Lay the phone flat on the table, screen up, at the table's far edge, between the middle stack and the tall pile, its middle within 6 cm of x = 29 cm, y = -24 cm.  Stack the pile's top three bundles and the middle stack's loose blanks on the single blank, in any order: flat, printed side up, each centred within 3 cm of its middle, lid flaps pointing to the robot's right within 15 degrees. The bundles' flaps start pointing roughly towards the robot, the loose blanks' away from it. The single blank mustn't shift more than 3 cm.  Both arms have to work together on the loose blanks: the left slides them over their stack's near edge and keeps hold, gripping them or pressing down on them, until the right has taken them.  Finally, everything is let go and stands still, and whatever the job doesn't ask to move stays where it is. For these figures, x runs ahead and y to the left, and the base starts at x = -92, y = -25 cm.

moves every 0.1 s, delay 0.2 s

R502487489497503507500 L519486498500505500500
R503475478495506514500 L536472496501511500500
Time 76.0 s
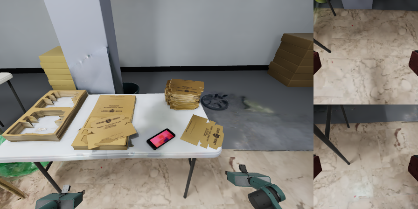C536 R604691357502574567600501495086e609641235 L396701338499575566600499503086e393642217 E500536

R503472475495506516500e527496490 L541468496501513500500
R503471475494506515500e533494492 L541468495501513501500
R506472474493506515500 L542469495501512500500
R504472475494506515500 L541469495501512500500
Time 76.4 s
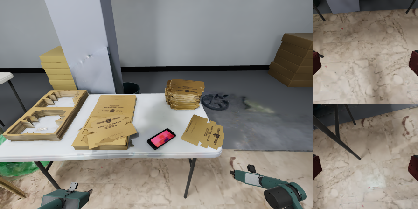C536 R607679348492579561596522485086e615640232 L414689336511575566599498485086e392643217 E500536

R502472475495507516500 L541468496501512500500
R505471475495507516500e516496493 L541468496502512500500
R504471475494506516500e516495495 L541468496502513500500
R504471475494506515500 L541468496501513500500
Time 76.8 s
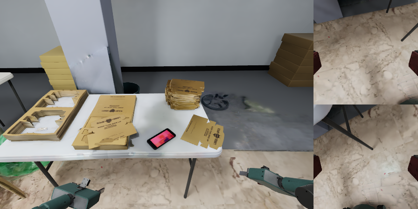C536 R607667337477580555586544473086e622639230 L433676333524574563594498467086e393643221 E500536

R503470475494507515500 L541467496501512500500
R504471475494506515500 L541467496501512500500
R504472475494506515500 L542468496502512500500
R504471475494507516500 L541468497502512500500
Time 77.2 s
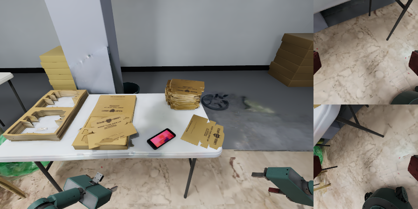C536 R608656327465579551572557461086e626637228 L449664331534573559588498452086e396644229 E500536

R504471476495506516500 L541468496501512500500
R505471476495506515500 L542467496502513500500
R504471475494507515500 L541467497502513500500
R504471476494507516500 L541467497501512500500
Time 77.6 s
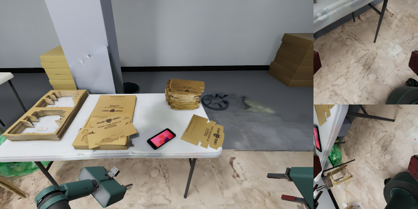C536 R611641315450572548550569448086e630636227 L470649329547572552575498434086e404642244 E500536

R505471476495506516500 L541467496501512500500
R505472476495506515500 L541467496502512500500
R502485486497503508500 L522481499502507500500e522492513
R500498496 L504495502e510499499
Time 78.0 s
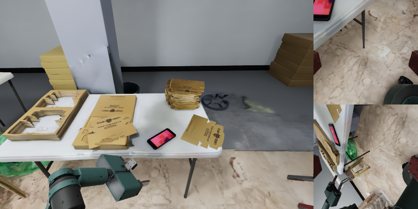C536 R612629306440563548529574439086e632636226 L487636326555571544563498423086e413639255 E500536

L498501501
L498500501
L498500500
L498500501
